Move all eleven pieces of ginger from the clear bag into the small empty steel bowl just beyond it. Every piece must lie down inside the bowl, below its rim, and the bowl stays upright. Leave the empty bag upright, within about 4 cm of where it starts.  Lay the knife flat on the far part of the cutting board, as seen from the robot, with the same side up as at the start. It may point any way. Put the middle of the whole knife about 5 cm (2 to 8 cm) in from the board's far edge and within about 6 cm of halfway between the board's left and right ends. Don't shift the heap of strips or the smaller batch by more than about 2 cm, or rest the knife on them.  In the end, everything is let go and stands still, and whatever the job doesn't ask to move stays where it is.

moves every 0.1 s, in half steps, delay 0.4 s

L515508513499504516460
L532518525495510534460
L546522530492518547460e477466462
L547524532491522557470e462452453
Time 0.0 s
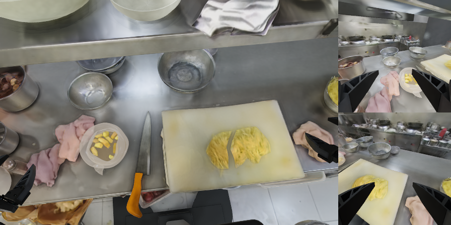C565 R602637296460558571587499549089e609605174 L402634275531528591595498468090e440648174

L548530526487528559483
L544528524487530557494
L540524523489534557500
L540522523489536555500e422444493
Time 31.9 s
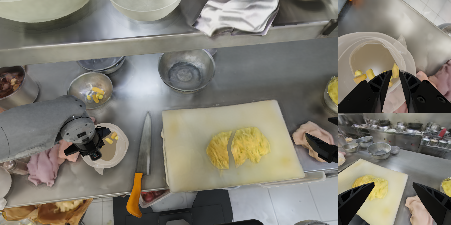C565 R602637296460558571587499549089e609605174 L430688293490599493418488445026e399570251

L500504500500500500486
L500502500500500500486
L500502498500500500486
hold
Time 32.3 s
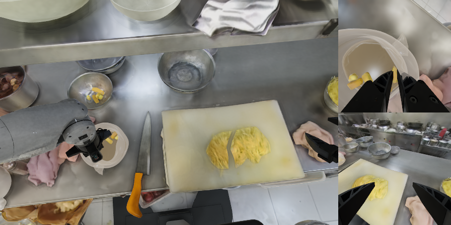C565 R602637296460558571587499549089e609605174 L430690293490599493418488444015e399570251

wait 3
L502468500
L506434502
L508396527506496499490
L506378543512494497490
L487410587527484492490
L470450622537476487490
L457480629540470483490e479532484
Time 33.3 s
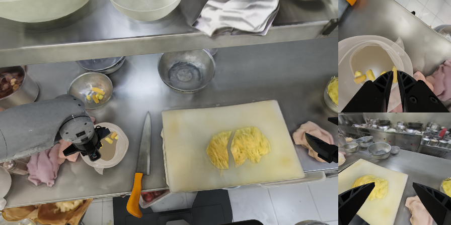C565 R602637296460558571587499549089e609605174 L431679293490599492419487443015e398568248

L457492629540468481490e482540495
L458506621530472480490
L458508621526478482490
L460536615513488491490
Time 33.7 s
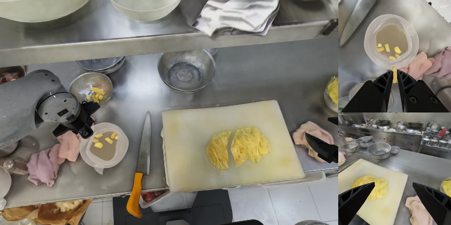C565 R602637296460558571587499549089e609605174 L426666316498599516428509432014e396566243

L463564603
L480576567
L493578532
L499562512
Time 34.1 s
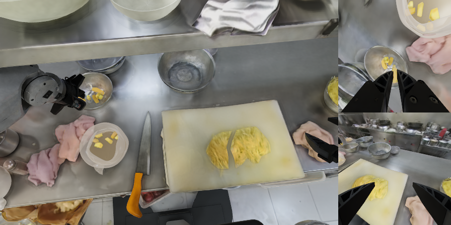C565 R602637296460558571587499549089e609605174 L417668342506594535442531425014e397573249

L499542508
L501520506500500500519
L502508500500500500519e513490511
L502500502500500500514e511486509
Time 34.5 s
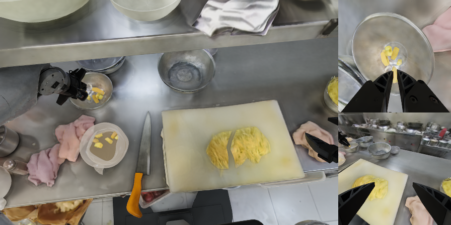C565 R602637296460558571587499549089e609605174 L414682352505594534442530424014e404579260

L500496502
L502496502
hold
hold
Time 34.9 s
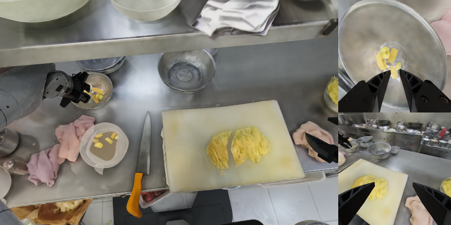C565 R602637296460558571587499549089e609605174 L414685352505594533442530424032e406580263

hold
L497462486
L496424472
L509406443498494498500
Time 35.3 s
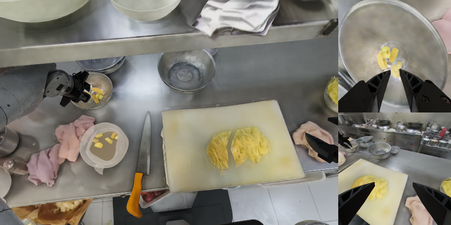C565 R602637296460558571587499549089e609605174 L414685353505594534442530424032e405578261

L524414408492490497500
L544448383482482497500
L553476374474472496500
L559496366468470497500
L559502366468470499500
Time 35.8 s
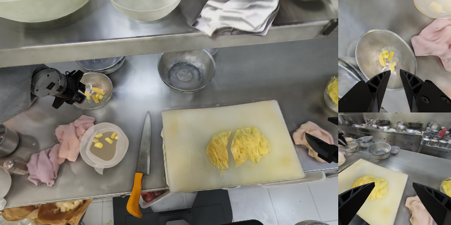C565 R602637296460558571587499549089e609605174 L416670339504596528445526421032e400571253

L551514390476478500500
L539524413484486501500e489516487
L520518454492494501500e491516493
L509508487
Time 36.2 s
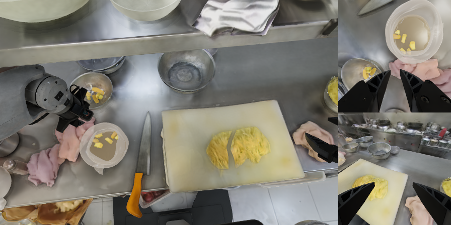C565 R602637296460558571587499549089e609605174 L427668311501600507465507406032e396567243

hold
hold
hold
L498530502500494500500
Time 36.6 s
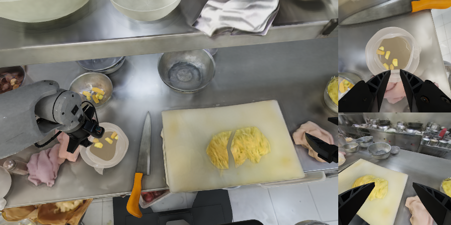C565 R602637296460558571587499549089e609605174 L432671300500600500471500404032e395568242

L498558502500488500500
L499572494498492500500
L501572494498496500500
L500556496
L501540494
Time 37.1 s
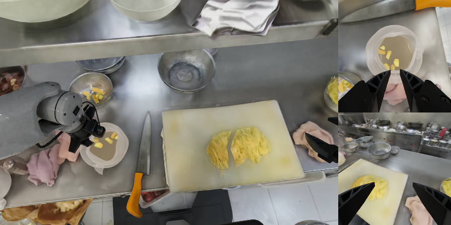C565 R602637296460558571587499549089e609605174 L432677301500600501476501403032e395570243

L502526498
L500522500
L500512502498500500468
L502506500498500500468
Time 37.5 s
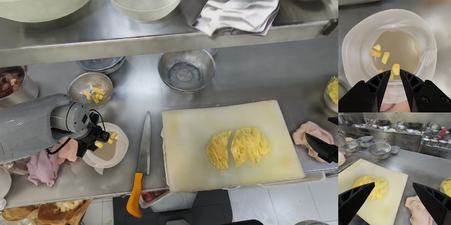C565 R602637296460558571587499549089e609605174 L432688301500600501477501403032e396574248

L502502500500500500482
L502500500500500500484
L502500500500500500484
L500500500500500500484
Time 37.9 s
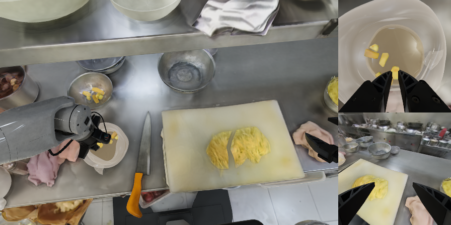C565 R602637296460558571587499549089e609605174 L432691301500600500478500403017e397575249

L500464500
L500428500
L496396520510520499490
L494380530516540499490
L485412557522556502490
L479450581528566502490
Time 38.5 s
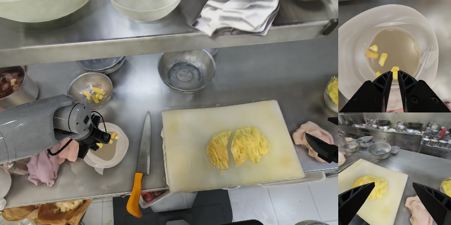C565 R602637296460558571587499549089e609605174 L432684300500600498477499403017e396573246

L473480580526568506490e496506496
L473490580525568510490
L475500584525566512490
L473504588525566514490
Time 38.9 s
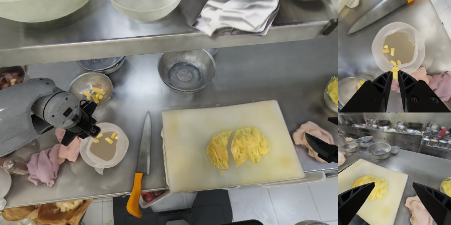C565 R602637296460558571587499549089e609605174 L430667310502599513439511421017e394568240

L470532598517546511490
L467558606509524509490
L478576570501510506490
L489580535
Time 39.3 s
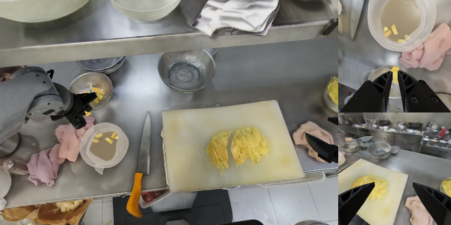C565 R602637296460558571587499549089e609605174 L425666329505595531407516466017e396569244

L495564514
L497546508
L500522504500500500514
L500508502500500500512
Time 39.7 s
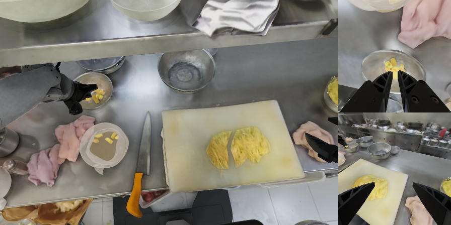C565 R602637296460558571587499549089e609605174 L421679345505594535404514476017e401574255

L500500502500500500509
hold
hold
hold
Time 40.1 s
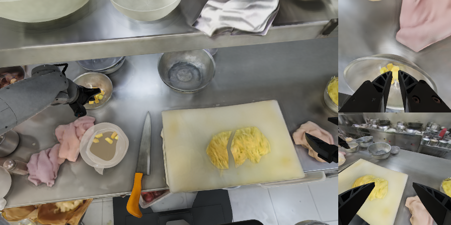C565 R602637296460558571587499549089e609605174 L420684345505594534404514476027e403577259

L497468490
L496438480
L506416454500514504516
L518412429497528508516
L531438422495548512509
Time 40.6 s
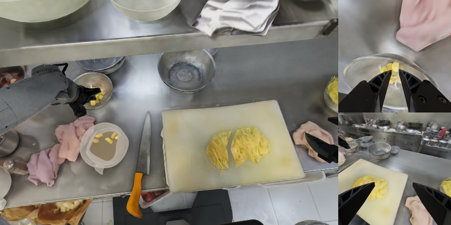C565 R602637296460558571587499549089e609605174 L420683344505594533404513476028e401575256

L538468425493562513500
L543492423489566513500
L542498427489568511500
L545502423491570509500
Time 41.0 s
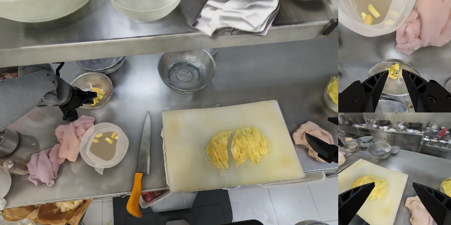C565 R602637296460558571587499549089e609605174 L424668331506596529400507498043e397569247

L547504422491568507500e507470489
L542516429492554503500e518458502
L531520442496544506500
L517514467498522504500
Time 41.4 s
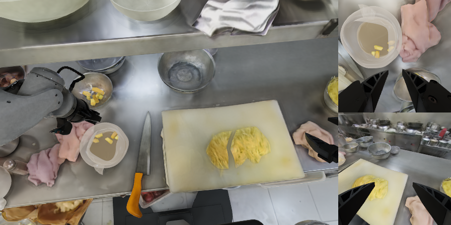C565 R602637296460558571587499549089e609605174 L433668315508598517412499548043e395567241

L505504488
hold
hold
L504528502
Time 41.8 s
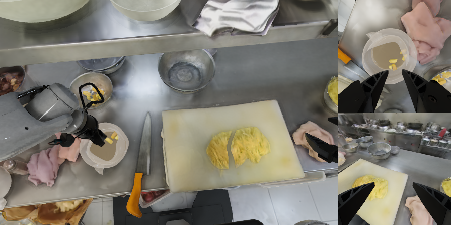C565 R602637296460558571587499549089e609605174 L440671303510599510431500572043e396563241

L508558505
L508572499498502500500
L508572499e524514552
L506556499e524508544
L498540496
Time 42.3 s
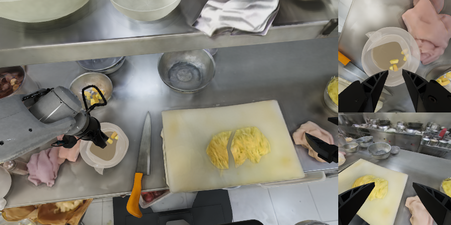C565 R602637296460558571587499549089e609605174 L441677304510599511431499572043e398564244

L500528500
L502522500
L502512500498500500460
L500506500498500500460
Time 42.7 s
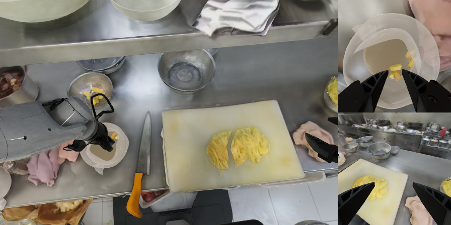C565 R602637296460558571587499549089e609605174 L442688304510599510432500573043e401567251

L500502502500500500471
L500502500500500500471
L500502500500500500471
hold
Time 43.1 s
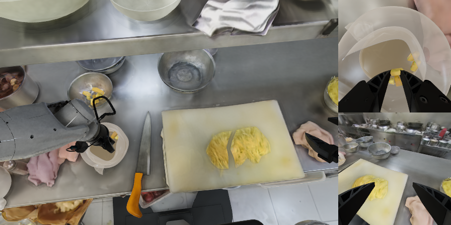C565 R602637296460558571587499549089e609605174 L442690305510599509432500573030e401568253

L496462496
L493424493
L483388517508476499490
L471376532512452497490
L462412565517436491490e492470455
L456454593519426490490e508480497
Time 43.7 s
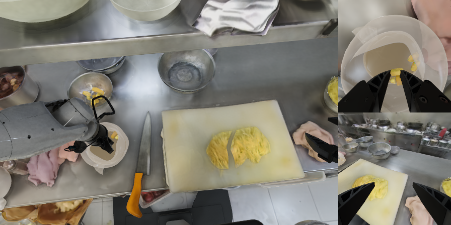C565 R602637296460558571587499549089e609605174 L441684303510599508432501573030e400565249

L442484597515422489490
L450496598517424485490
L443522606511444489490
L442542614507466491490
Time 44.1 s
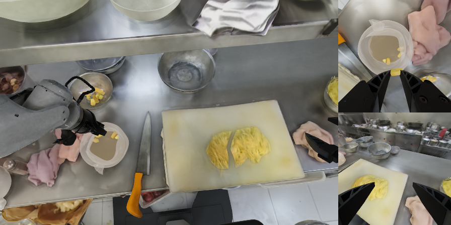C565 R602637296460558571587499549089e609605174 L434667315508597521406500535030e398561241

L459564587502482496490
L478580550
L492568523
L495550512
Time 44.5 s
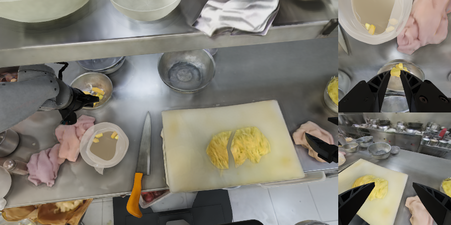C565 R602637296460558571587499549089e609605174 L422669338506594534401509493030e401564249

L499526506500500500514
L502510502500500500512
L502500500500500500510
hold
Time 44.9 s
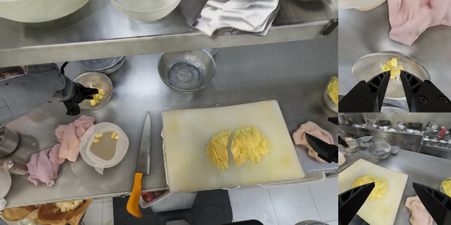C565 R602637296460558571587499549089e609605174 L419681346505594534401508491030e405571259

hold
hold
hold
hold
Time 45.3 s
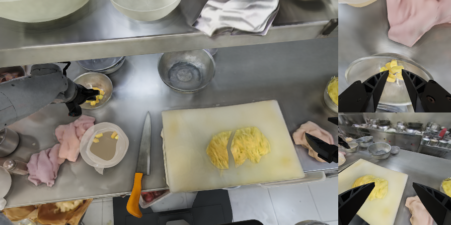C565 R602637296460558571587499549089e609605174 L419683346505594534401508491041e406572260

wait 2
L499468490
L496436478
L502422450501520506480
L512426423501538514480
L523452420500554518489
L526474428502566522500
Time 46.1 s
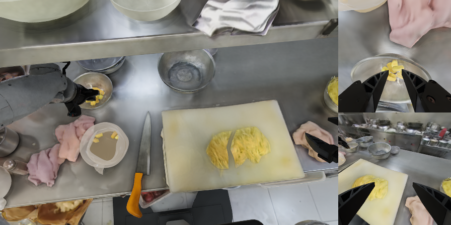C565 R602637296460558571587499549089e609605174 L419677343505594533401508491041e404569256

L528496428498568522500
L528500430496568522500
L526504428496568522500
L528506424496568522500
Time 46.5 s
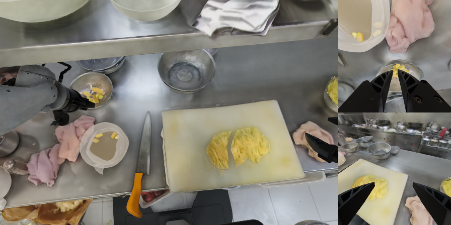C565 R602637296460558571587499549089e609605174 L423668327503595532405493531021e399561244

L526514432498556518500
L523522440499544514500
L511516463497522508500
L503506486498506502500
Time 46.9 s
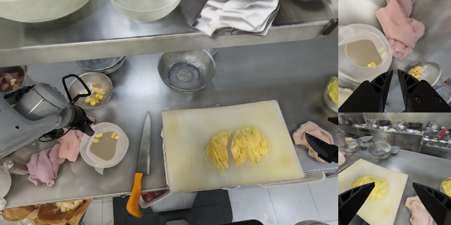C565 R602637296460558571587499549089e609605174 L429669312502596528435480574021e398557238

hold
hold
hold
L501528508496498506500
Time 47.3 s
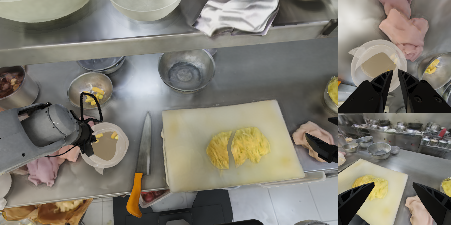C565 R602637296460558571587499549089e609605174 L432671305502596527452477585021e399555237

L504556518493496511500
L505574514491496509500
L503578508494498505500
L500560504
L500542500
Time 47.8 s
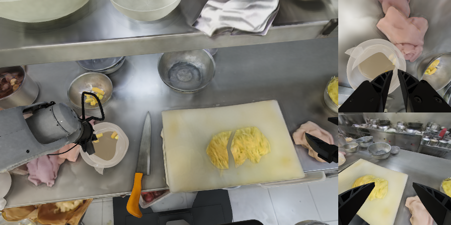C565 R602637296460558571587499549089e609605174 L432676308497597526451476584021e401557242

L498528504
L498522504
L500514502498500500478
L500506500500500500478
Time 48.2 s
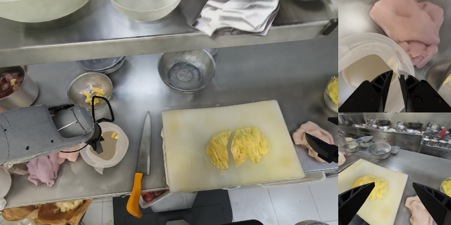C565 R602637296460558571587499549089e609605174 L432687309495597523451477584021e404562253

L500502500500500500489
L500502498500500500490
L500502498500500500490
hold
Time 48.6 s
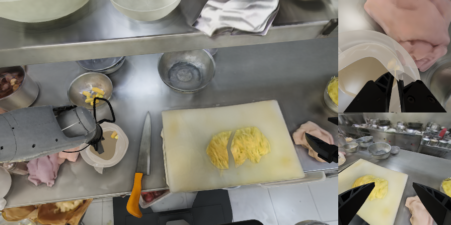C565 R602637296460558571587499549089e609605174 L432690310495597523451477584011e404564255

L501464490
L503428482
L500392500507478493490
L495376514511458485490
L484412553516442477490
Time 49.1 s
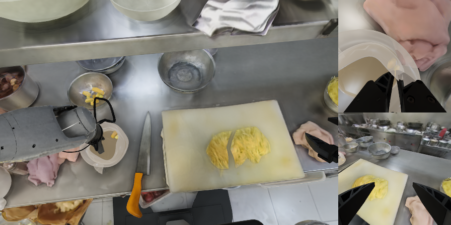C565 R602637296460558571587499549089e609605174 L432688308495597522451478585011e403562251

L475452582518430471490
L467484584515426469490e492522505
L469498578513428469490e497520518
L463502583508430471490
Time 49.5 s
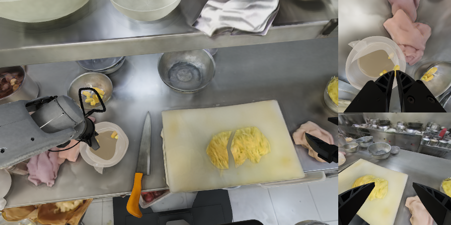C565 R602637296460558571587499549089e609605174 L432668311498597526428480567011e399558241

L464502589509430467490
L455516607506450476490
L452532618503472486490
L466552595501488494490
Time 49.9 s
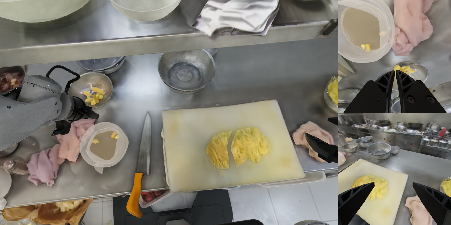C565 R602637296460558571587499549089e609605174 L425666328504593536402498517011e398562243

L479566564
L489560533
L495546516
L499524506500500500518
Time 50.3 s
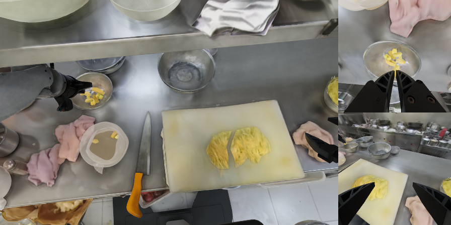C565 R602637296460558571587499549089e609605174 L417670351507591541401511492011e402569254

L502510502500500500518
L504500502500500500514
L502498502
hold
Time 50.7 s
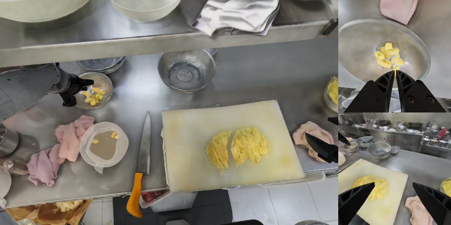C565 R602637296460558571587499549089e609605174 L415680355506591540401510491014e407575262

hold
hold
hold
hold
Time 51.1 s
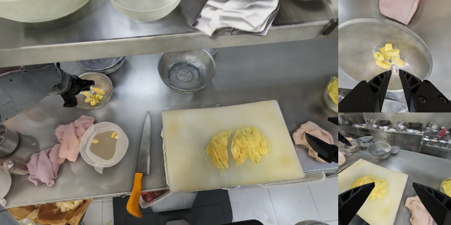C565 R602637296460558571587499549089e609605174 L415680356506591540401511491028e407575262

hold
L499466484
L499434466
L510432429494482496500
L525446394489466491500
L535470391483448489500
L532486404479432488500
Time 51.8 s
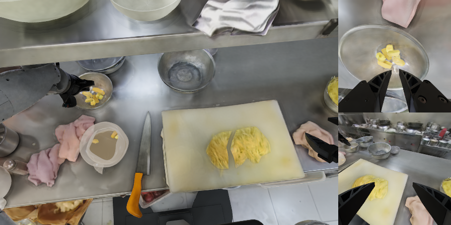C565 R602637296460558571587499549089e609605174 L415674352506592539401510492028e404571258

L533498412479430490500
L531502416480428494500e495500490
L533506412480428496500e495506494
L538508409482428498500
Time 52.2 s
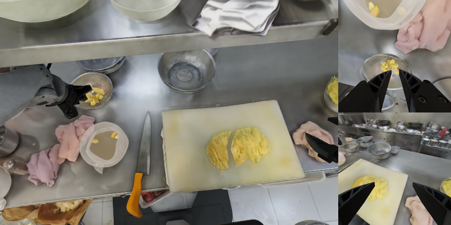C565 R602637296460558571587499549089e609605174 L420667331499596528413513453028e399565247

L533520414486440501500
L530528426490456503500
L518520455492478501500
L507508485
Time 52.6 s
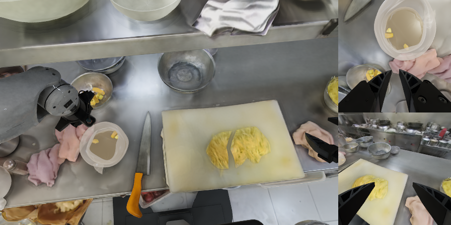C565 R602637296460558571587499549089e609605174 L426668313489599511454505412028e399564246

hold
hold
hold
L494530501498500496500
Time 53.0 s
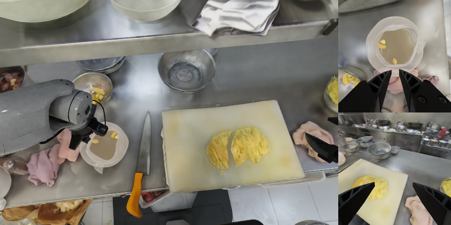C565 R602637296460558571587499549089e609605174 L430671303487599504471500404028e399565247

L488558505497500490500
L486574499497498492500
L488574497497498494500
L495558494
L494540496
L498528498
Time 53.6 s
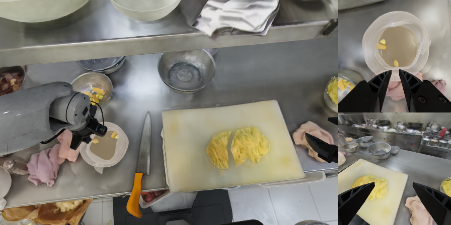C565 R602637296460558571587499549089e609605174 L428680305492600503471501404028e398568248

L498522500
L500514500500500500472
L500506500500500500472
L502502500500500500486
